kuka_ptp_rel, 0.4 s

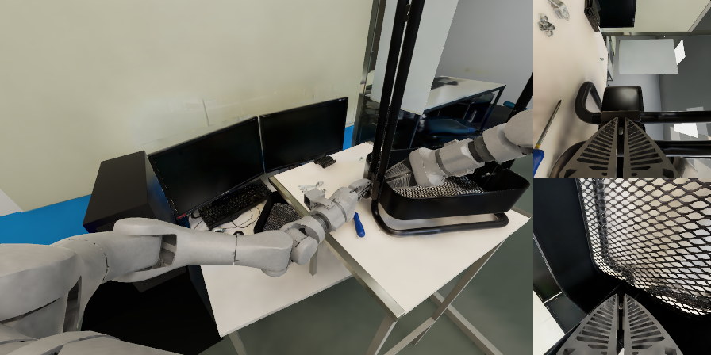R joints 73 -56 -152 -91 -146 -21 -22, 646 -176 106, 41 58 -71, -78 -17 -60, 8. L joints 2 37 92 -107 -150 -37 -17, 641 -130 102, 79 -61 -3, 3 -2 100, 8. Base. Head 13 36. Camera 47 35 547, 79 22 -58, 20 -98 -9

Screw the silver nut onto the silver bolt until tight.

R: PTP_REL {A1 -3.44, A2 7.32, A3 4.02, A4 10.40, A5 11.66, A6 0.15, A7 -15.52}
R: GRIP(2.6)
L: GRIP(7.7)
